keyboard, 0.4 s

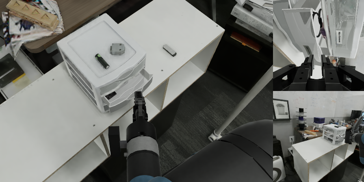R 11 675 314, -4 34 94, -1 -94 34, 14. Camera 785, 1 89 45, 100 -1 0

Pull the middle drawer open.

> d9 r1 s11 x14
